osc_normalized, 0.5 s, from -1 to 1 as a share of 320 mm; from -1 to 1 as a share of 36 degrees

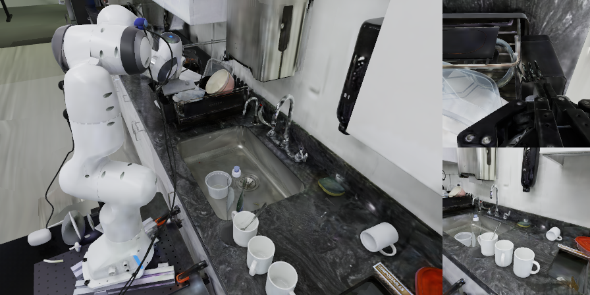R 341 552 332, 4 42 -91, -100 3 -3, 1. Camera 17 -608 949, 36 71 -61, 89 -45 1

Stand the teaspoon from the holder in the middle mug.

[0.000, -0.057, 0.250, -0.012, 0.008, -0.023, 1.00]
